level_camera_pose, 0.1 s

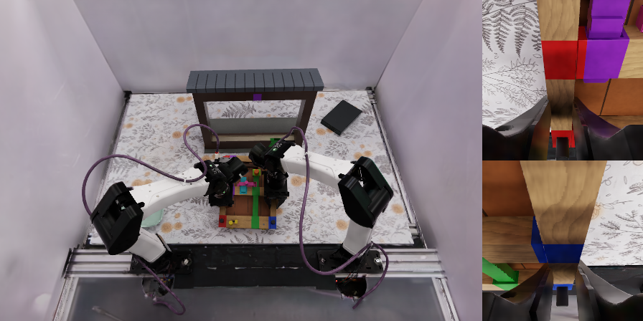R 89 883 356, -2 100 -5, 100 1 -4, 20. L -82 879 358, 1 96 29, 100 0 -4, 20. Camera 949, -2 86 51, 100 2 0
R522721339498600495600501496020 L479720340501596529600500496020

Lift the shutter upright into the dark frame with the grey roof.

R521715352496596527600505496000 L481714352503582557600498497000
